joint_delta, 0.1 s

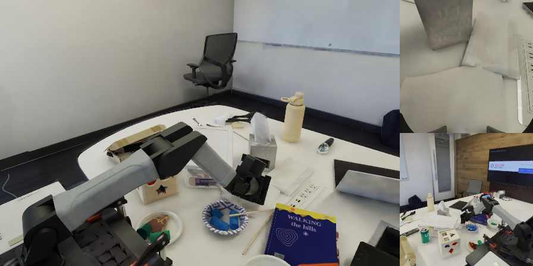R joints -12 166 114 14 -20 -15, 632 -83 21, 80 19 -58, 23 -97 0, 58. Camera -23 -464 656, 64 63 -45, 70 -72 -2

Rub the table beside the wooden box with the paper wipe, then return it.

R506517514494506505499
